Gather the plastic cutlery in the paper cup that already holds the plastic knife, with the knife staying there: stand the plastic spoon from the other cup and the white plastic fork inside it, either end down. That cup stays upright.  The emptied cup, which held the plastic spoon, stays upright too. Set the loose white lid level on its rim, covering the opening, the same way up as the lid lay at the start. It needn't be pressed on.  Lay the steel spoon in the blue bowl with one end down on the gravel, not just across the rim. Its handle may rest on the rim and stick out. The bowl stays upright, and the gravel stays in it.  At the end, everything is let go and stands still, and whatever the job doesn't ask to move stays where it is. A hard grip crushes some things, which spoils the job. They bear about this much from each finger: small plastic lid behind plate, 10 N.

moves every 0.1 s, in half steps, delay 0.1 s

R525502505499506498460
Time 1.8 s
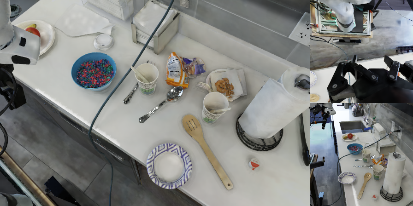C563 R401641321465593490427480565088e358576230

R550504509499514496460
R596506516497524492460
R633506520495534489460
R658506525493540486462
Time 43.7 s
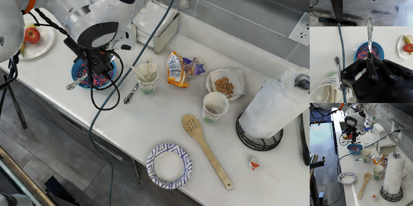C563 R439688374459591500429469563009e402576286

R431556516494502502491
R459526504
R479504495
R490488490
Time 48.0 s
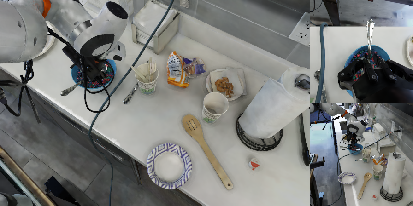C563 R428707377453588491432471567026e408583296

hold
hold
hold
hold
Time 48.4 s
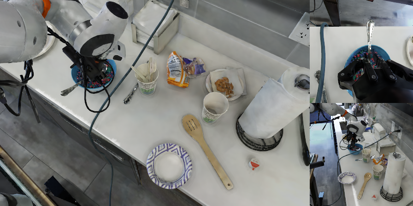C563 R429707377453588491432471567026e408583296

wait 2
R503472501
R508446502
R520428530503494493540
R529418556506490488540
R532450597508482480540
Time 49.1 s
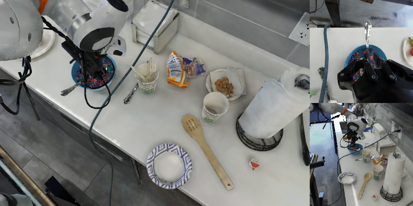C563 R430700379455589491430471566033e407582296

R531484627511476473540
R527516649511474470540
R527540666513472469533
R529552677515472468524
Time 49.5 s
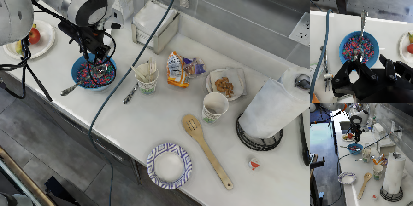C563 R434692394470595490419480555069e405584300

R530554681517472469514
R528550685517470469505
R525546684519470468500
R520572653515476473500
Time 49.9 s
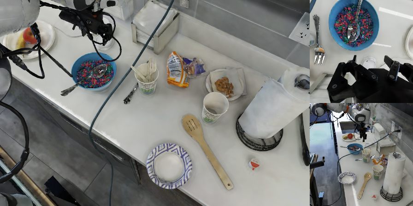C563 R437696417488599493409492541089e406594312

R516602622512482479500
R515616582509490489500
R517614554507494495500
R518582536506498498500
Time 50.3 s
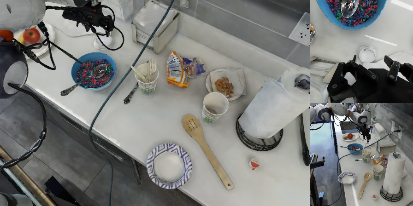C563 R437707431500600497405501532088e405605322

R515548529507498500500
R510524525507498500500
R505514521506498501500
R504514519506498501500
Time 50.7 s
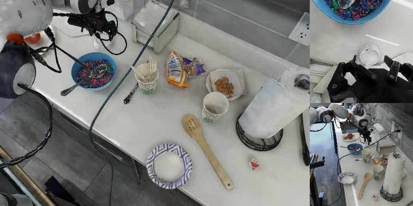C563 R439713433500600497405501532088e406610325

R501516516
R500518514
R499516513
R498512508
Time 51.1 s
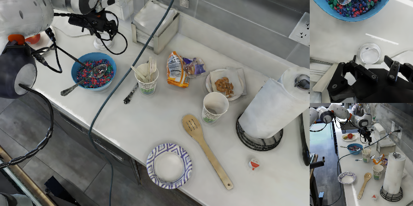C563 R439714435500600499405501532088e406611325

R499504506
R497498502
R497494502
R497494499
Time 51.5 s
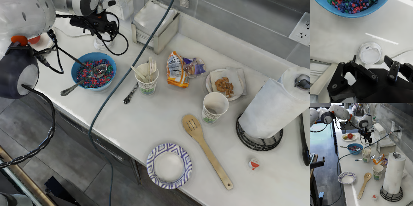C563 R439716436500600499405500532088e407612326

R498498497
R498500494
R498500494
R498500494
R498500494
R498500494
R498500494
R498500494
R497500495
R497500495
R498498497
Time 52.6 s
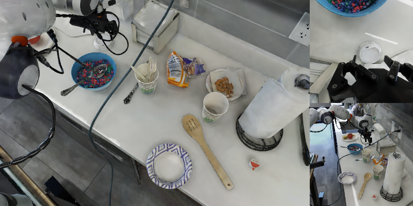C563 R439715436500600500405500531088e407612326

R498498497
R499496498
R501496497
R498512504
R496526512
R496536512
R498544511
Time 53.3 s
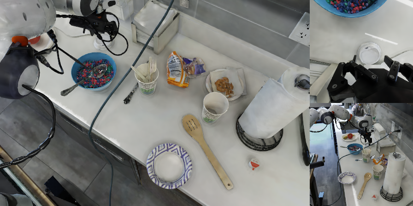C563 R439716435499600499405500531088e407613326

R502538513
R502528518
R505520521
R506516523
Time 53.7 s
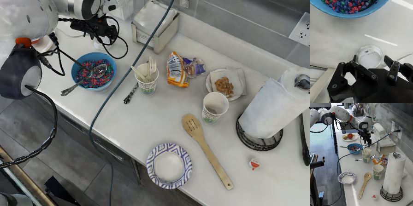C563 R438721434498600497405499531088e407614327

R506514523
R506512523
R506512523
R506510523
R506510523505500497488
R506510520503500498488
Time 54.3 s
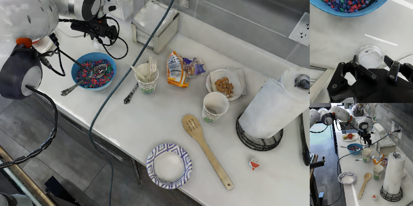C563 R438721435498600498405499531087e407615327

R506508515502500496491
R505504511
R505506504
R504504499
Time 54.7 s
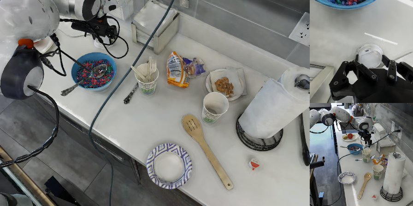C563 R438722437499600500405499531077e407616328

R503504498
R502504496
R502504496
R502504496
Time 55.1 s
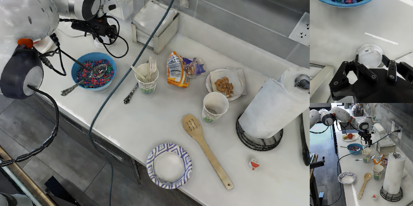C563 R438722438500600500405500531077e407617328

R502504496
R502502496
R502502496
R502502496
R501502494
R499502496
R499502496
R499502496
R496498483
R491494470
R487470460
R484446448
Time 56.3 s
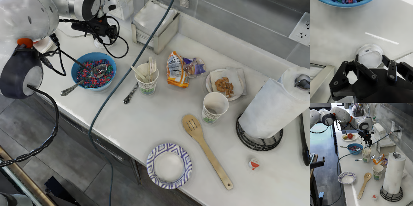C563 R439722437501600500405500531077e407616328

R485402440
R490360439
R512344422499504503500
R531348396498508504500
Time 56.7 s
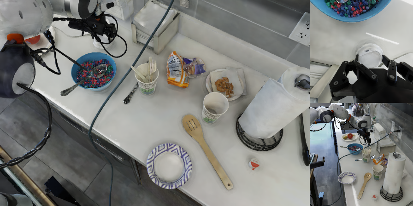C563 R439714433502600500405502532077e406608323

R546368373497510507500
R554386363497510507500
R556398359498508508500
R555402361498508508500
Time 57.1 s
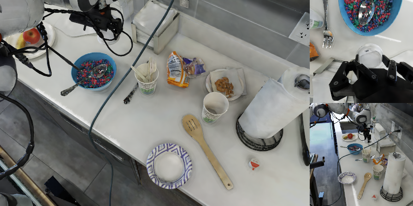C563 R451697420503600501408503538077e406595313

R551402363498508508500
R552402367498508508500
R553406372498506508500
R555410375500506507500
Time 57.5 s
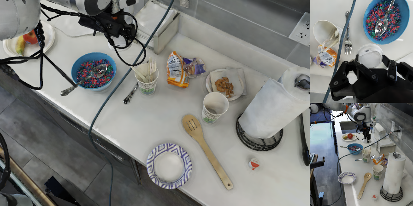C563 R465686403503600500410503544077e407586302

R560416379500506507500
R562422382501508509500
R567430386501508509500
R573436391503508508500
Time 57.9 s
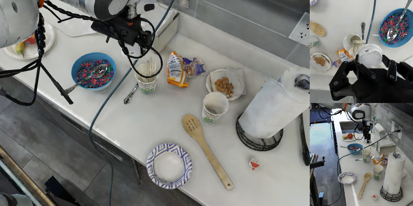C563 R480676386503600499413504550077e407581294

R579450400503508508500
R585458408503508508500
R591468418504508509500
R601474428504506509500
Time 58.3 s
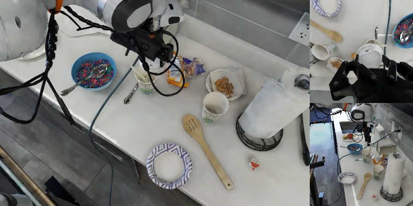C563 R496672370504600498417504556077e410580289

R610484437504506509500
R616494447504506509500
R621502453504508509500
R624506458504508509500
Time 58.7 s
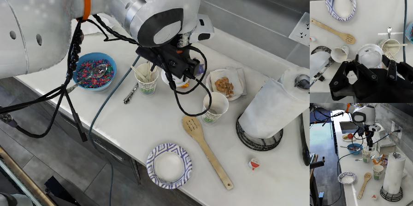C563 R515671357503600498422504562077e416584289

R626508462506506508500
R630510464506506508500
R628514468505506507500
R625520470506506505500
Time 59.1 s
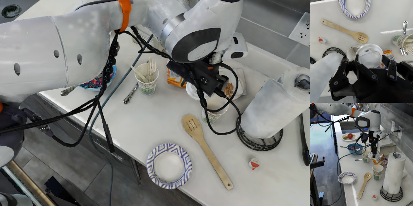C563 R534675346502600497426504567077e428593291

R588532490506502505500
R552542505507498507500
R521524517507496507500
R503502522507494507500
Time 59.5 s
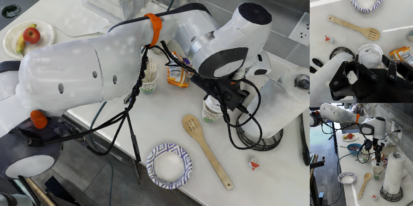C563 R548684341502600496429504570077e438605292

R498480521508494504500
R494470519508494504500
R492470517508494504500
R489472515509494506500
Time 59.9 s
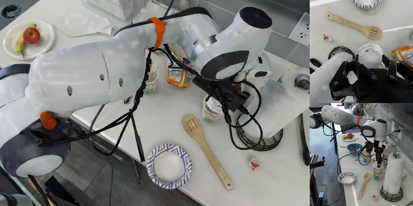C563 R550686342502600496429504570077e440608293

R491478511506496505500
R495486506505498504500
R497494502
hold
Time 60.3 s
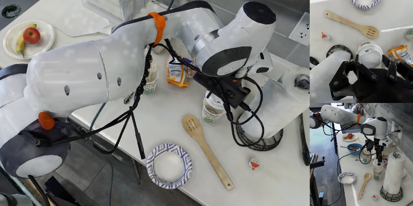C563 R549682344500600499427501569077e440608293

hold
hold
hold
hold
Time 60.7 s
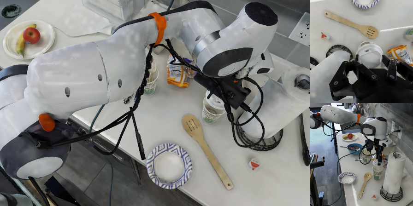C563 R549682344500600500427500569077e440608292

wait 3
R498524497
R498544497
R501558497
R504562499
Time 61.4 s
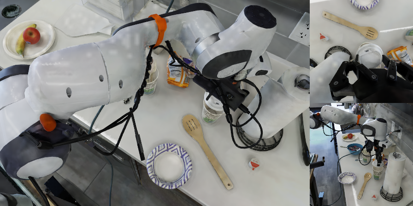C563 R548685343498600499427499569077e440608292

R507552503
R507540503
R508522504
R508510504
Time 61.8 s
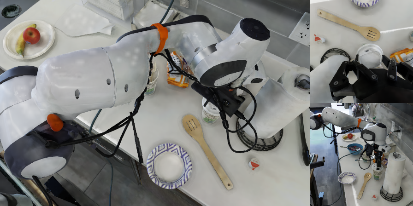C563 R547693343498600499428499569077e441609293

R506502505
R506502505
R506502505
R505502504
R504502502
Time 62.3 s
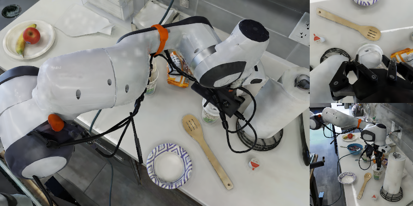C563 R548694343498600499428499569077e441609293

hold
hold
hold
R496500498
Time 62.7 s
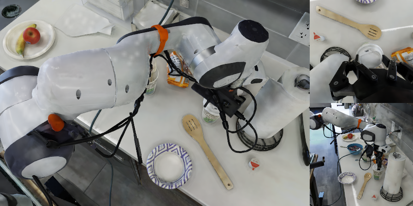C563 R549694344500600500427500569077e441609293

hold
hold
hold
hold
